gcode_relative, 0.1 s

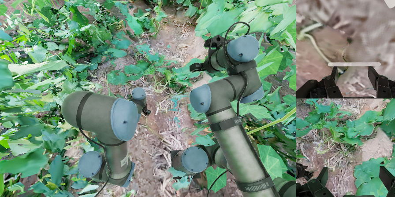R 378 -297 462, 47 2 -88, 2 -100 -1, 88. L 369 -4 8, 7 -6 -100, 63 78 0, 57. Camera -90 -13 1038, 48 -3 -87, -4 -100 1

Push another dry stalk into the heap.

T2 G91 G1 X-0.5 Y0.4 Z0.5 A0.0 B0.0 C0.0 S56.0
